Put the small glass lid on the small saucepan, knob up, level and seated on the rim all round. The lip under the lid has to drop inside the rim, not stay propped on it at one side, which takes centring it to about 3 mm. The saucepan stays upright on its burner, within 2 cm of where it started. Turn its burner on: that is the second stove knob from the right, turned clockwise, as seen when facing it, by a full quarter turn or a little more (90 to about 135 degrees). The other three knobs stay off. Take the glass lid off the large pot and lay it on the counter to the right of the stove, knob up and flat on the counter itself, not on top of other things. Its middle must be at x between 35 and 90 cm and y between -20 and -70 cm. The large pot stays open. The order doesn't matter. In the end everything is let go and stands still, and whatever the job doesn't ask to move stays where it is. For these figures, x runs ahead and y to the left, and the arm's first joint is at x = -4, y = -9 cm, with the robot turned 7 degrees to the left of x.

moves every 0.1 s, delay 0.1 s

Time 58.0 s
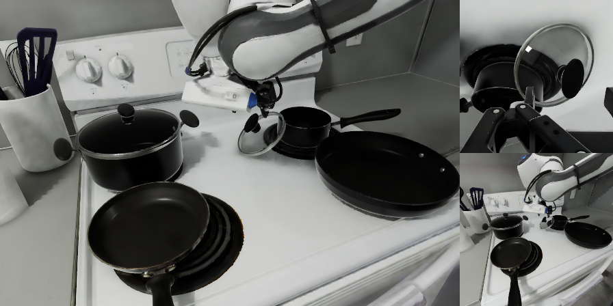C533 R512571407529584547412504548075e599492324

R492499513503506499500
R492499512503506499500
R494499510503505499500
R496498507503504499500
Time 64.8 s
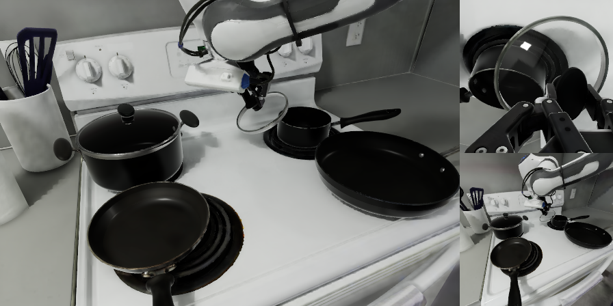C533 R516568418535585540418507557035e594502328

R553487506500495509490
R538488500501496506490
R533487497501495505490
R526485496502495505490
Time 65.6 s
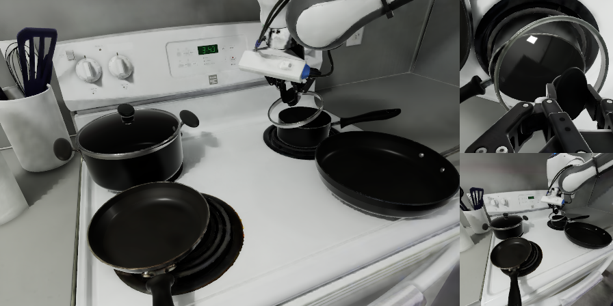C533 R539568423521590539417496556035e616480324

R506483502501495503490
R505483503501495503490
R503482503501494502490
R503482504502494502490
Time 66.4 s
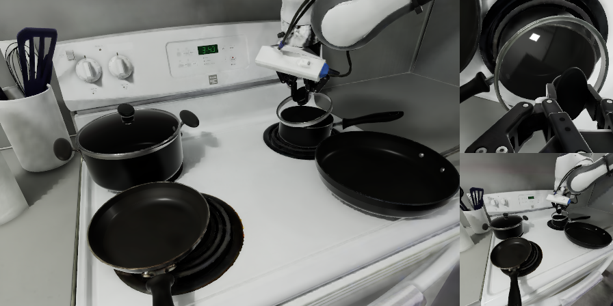C533 R545568424516591539418490556035e622475322

R497484503501494499490
R496484503501494499490
R496484504501495499490
R495483504501495499490
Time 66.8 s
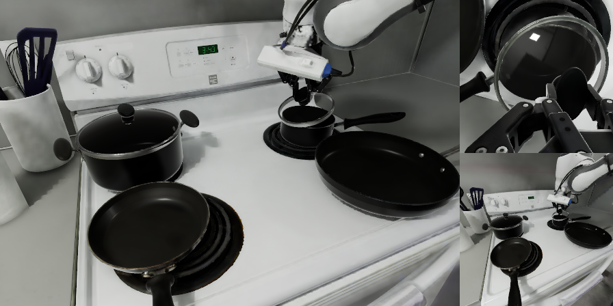C533 R546568423516591539417491555035e622475321

R495484504502496500490
R496487504501497500490
R496492503
R497497503
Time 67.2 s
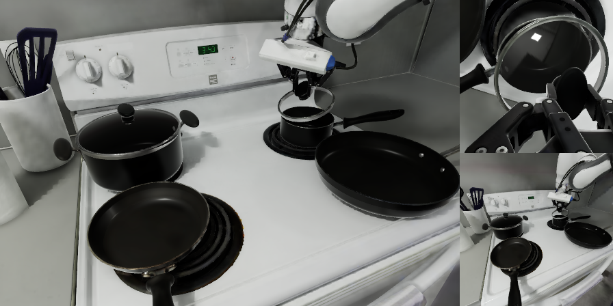C533 R546564424514590540415490552035e623474320

R498501503
R498502502
R499502502
R499502502
R499503502
R498503502
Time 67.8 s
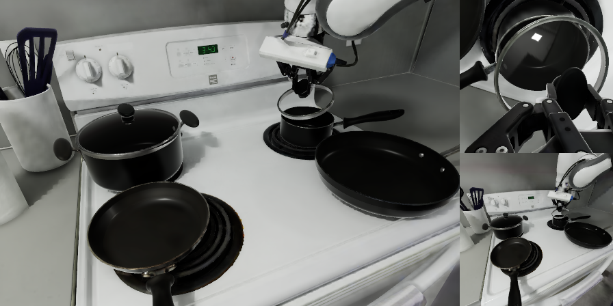C533 R545563424514590541415490551035e623474320

R498502502
R498501501
hold
hold
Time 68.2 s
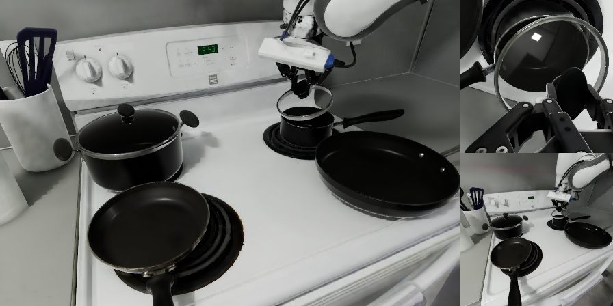C533 R545564424514591540415490552035e623475321

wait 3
R506501501
R511502501
R513507503
R515513504
R513516503
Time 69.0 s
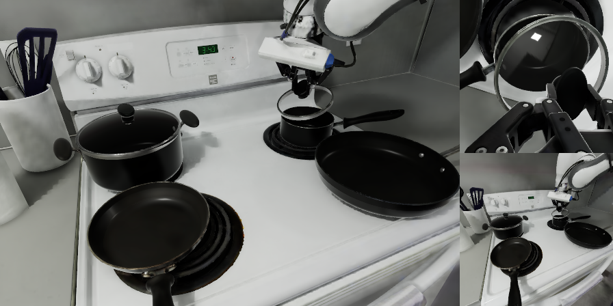C533 R546564425514591540415491552035e623475321

R509518502
R505515501
R502512500
R502510500500499505490
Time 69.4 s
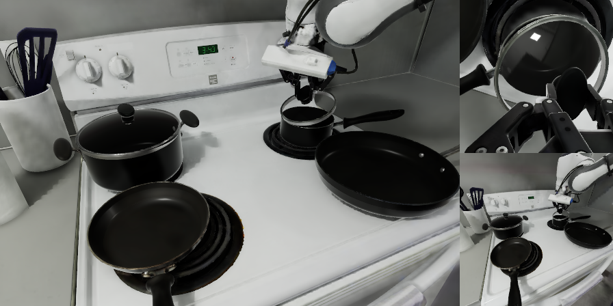C533 R548568425516591538415492552035e623475322

R502509500498499509490
R504510501496500511490
R505510499495500512490
R504509498494500513490
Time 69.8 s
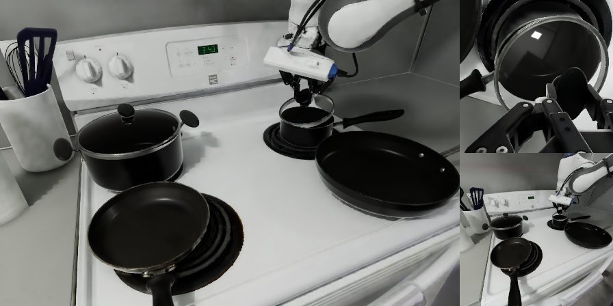C533 R548570426511592537416489552035e624476323

R502508496494499513490
R502509494494499513490
R502510493494499512490
R502511492494499512490
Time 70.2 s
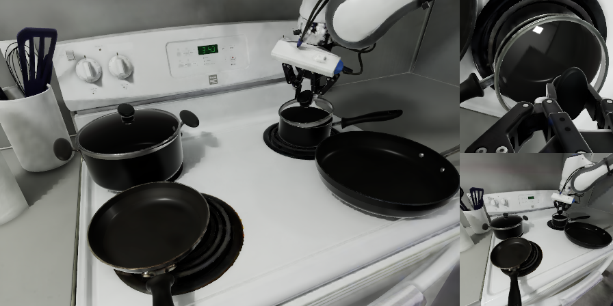C533 R548571428503595532417484553035e626475324

R502512491494500512490
R502513491494500512490
R502513491494500512490
R502512490495499509490
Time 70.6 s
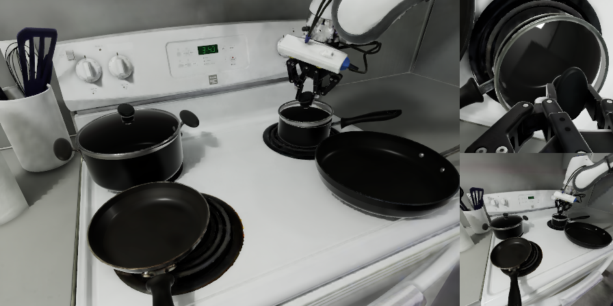C533 R549572428492596527419479554035e629475325

R501512490497499506490
R500511489498500504490
R500511489498500503490
R500511489498500503490
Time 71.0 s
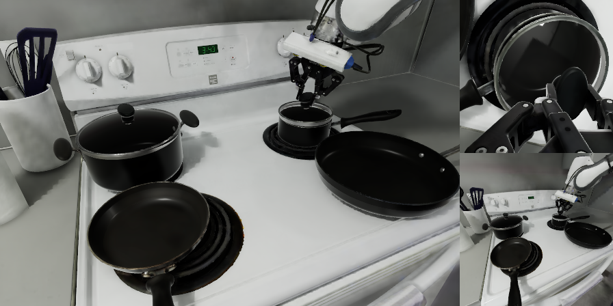C533 R549573429489596525419477554035e631475326

R500511489498500503490
R501510489
R502510490
R502509490
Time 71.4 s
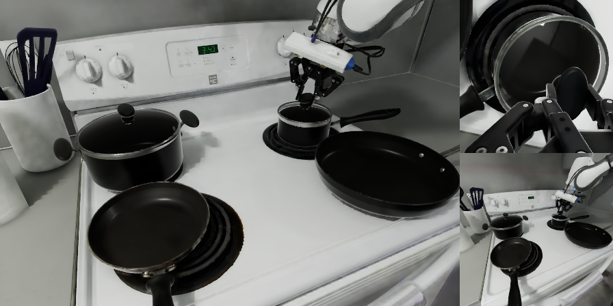C533 R549573428486596525420475554035e631475325

R502509490
R502509490
R502509490
R502509490
R502509490
R502509490
R502509490
R502509490
R502506493501500502490
R503503496505500504490
R504502494506500505490
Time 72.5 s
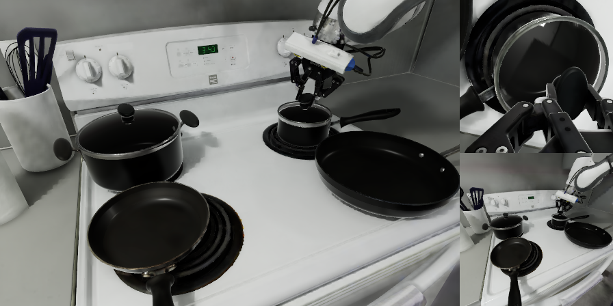C533 R549573428485596525420473554035e631475325

R506500493506500505490
R508499492504501503490
R508498492503501501490
R508499493
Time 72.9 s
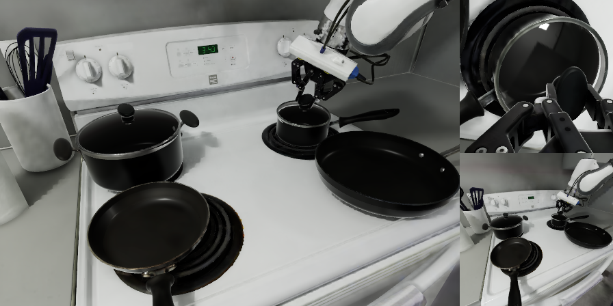C533 R548574427481593530421467552035e632473323

R508499494
R507499496
R507498497
R506498498
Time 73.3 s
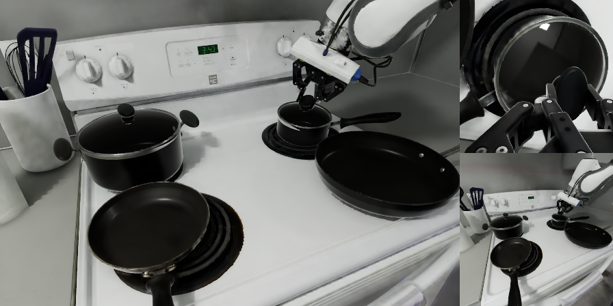C533 R549574426481593531421467551035e632472322

R506498499
R505498500
R504498501
R503498501
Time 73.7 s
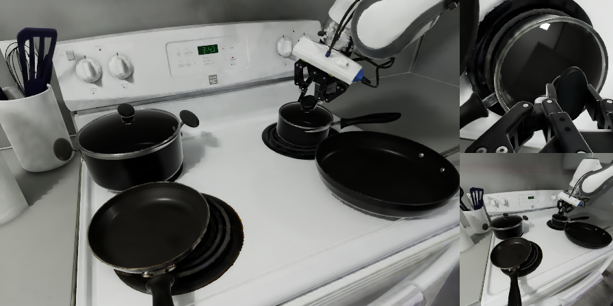C533 R550574425480593531421466551035e633472321

R502499501
R501499501
R501499501
hold
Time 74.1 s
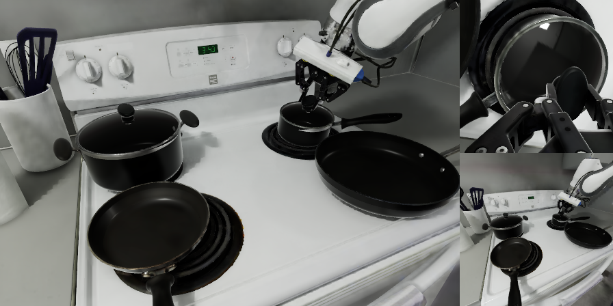C533 R550574426481593531422466552035e633471321

hold
hold
hold
hold
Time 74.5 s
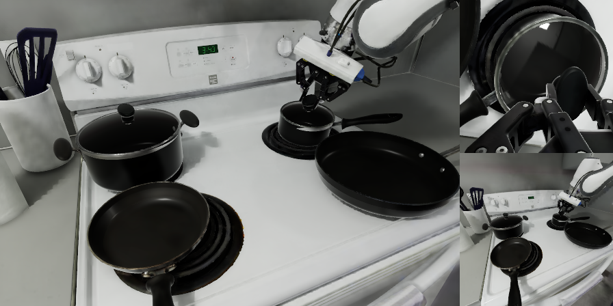C533 R551573426481593532422466552035e633471320

R498501501497500499490
R497503502494500498490
R496505504491500496490
R493506507490500496490
R489506508492499498490
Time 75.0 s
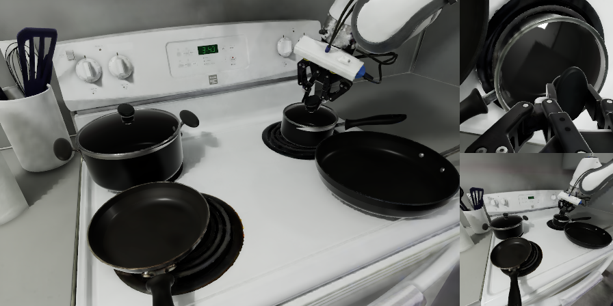C533 R552574425485595528421471555035e633472321

R487505509495498500490
R487504509497498501490
R488503508498498502490
R489502508498498502490
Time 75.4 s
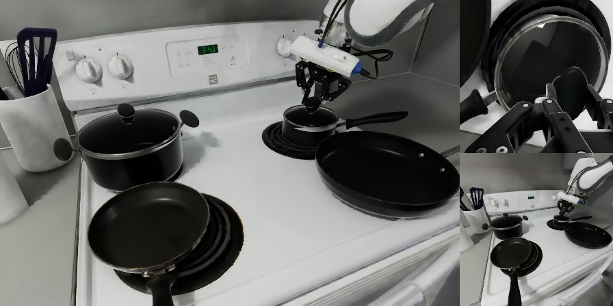C533 R552575425487596524421476556035e632473323

R489501508
R490501507
R492500506
R494500504
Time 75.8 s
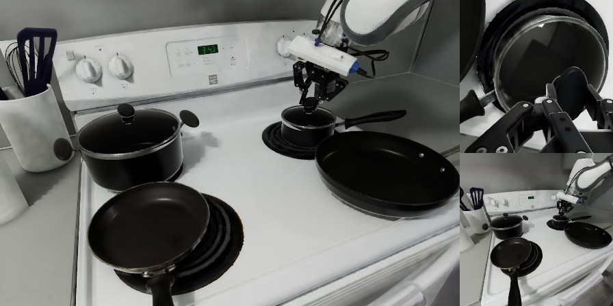C533 R551575426486597522421476556035e632474325

R496499502
R498499501
hold
hold
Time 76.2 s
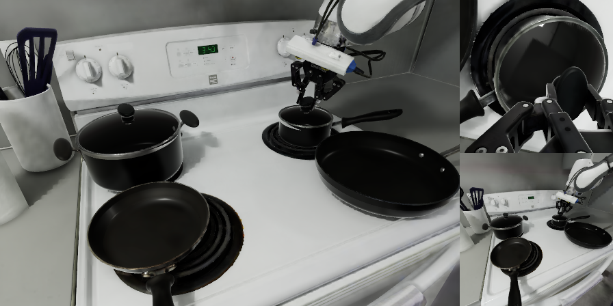C533 R549575427485597522420475555035e631475326

hold
hold
R500499499501500500525
R500499499501500500525
R500499499501500500525
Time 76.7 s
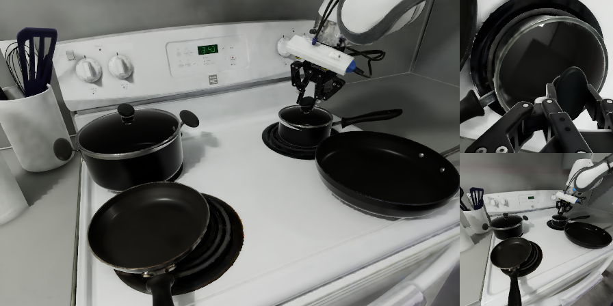C533 R549575427485597522420475555038e631475326

R501500499501500500517
R502501499500500500508
R503501499
R503501499
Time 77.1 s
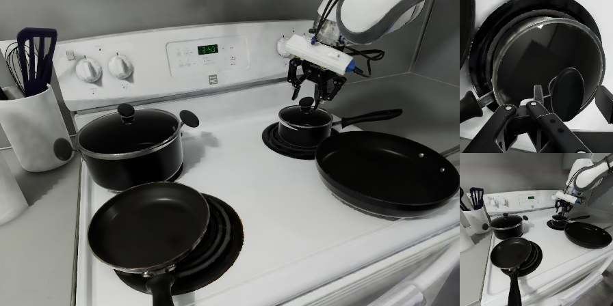C533 R549575427485596522420475555059e631475326

R503501499
R503501499
R503501499
R503501499
R502501499
R502487499
R501473499
R496456496501499499500
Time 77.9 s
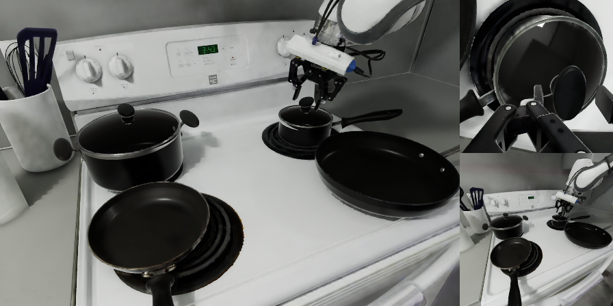C533 R549574428485596522420475555060e631475325

R492445493502497498500
R480451487504493497500
R470461482506489496500
R462476478507486496500
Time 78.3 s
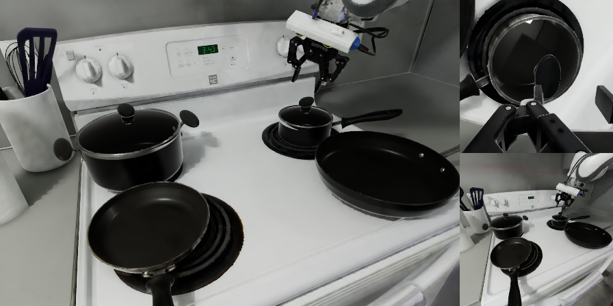C533 R546561427484595526418472551060e631472321

R458486477508484495500
R458491480510483494500
R458492482511483494500
R458491483512483495500
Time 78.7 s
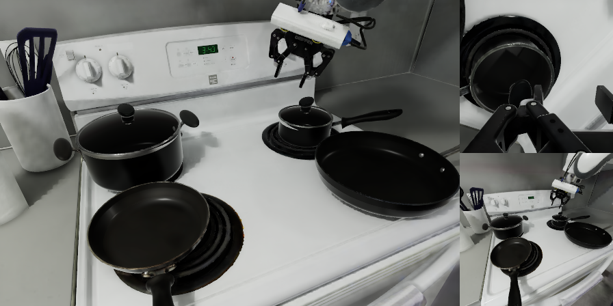C533 R534556419482594530411472535060e629471317

R457491484512483495500
R456491484513483495500
R455492485513483495500
R454493485512483496500
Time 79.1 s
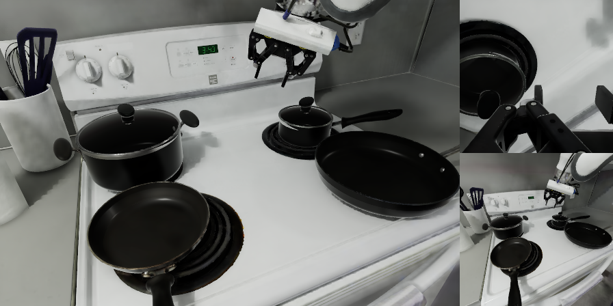C533 R521553412480591537405473516060e626471315

R452494486512483496500
R450496488512483497500
R448497490511484497500
R447497492511484497500
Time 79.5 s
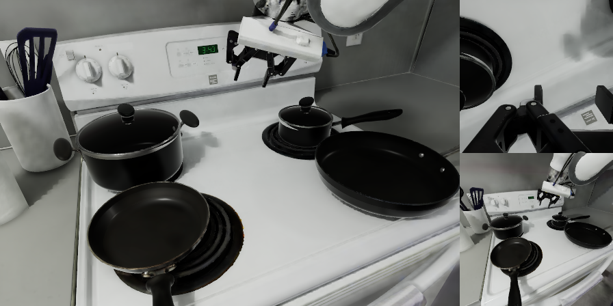C533 R509551405477587543403475497060e622471314

R445498494511484497500
R444498495511484497500
R444499495511485497500
R443501496511485497506
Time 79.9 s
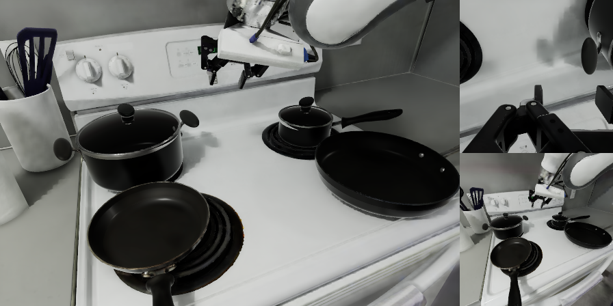C533 R496551399472584547404479480060e618474316

R443501496511485497506
R442502497511485498500
R442502497511486498500
R441503497512486498500
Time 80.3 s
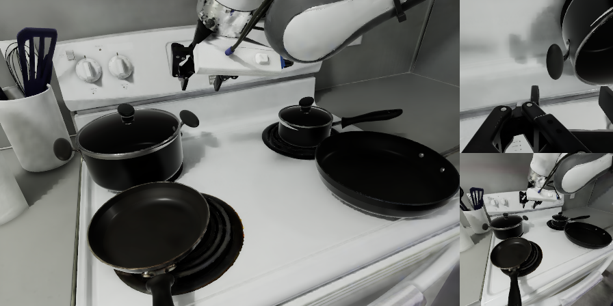C533 R482551394467580550408485464066e611478318

R441503497512486498500
R441504497511486498505
R444503498511487498505
R449503501510489499500
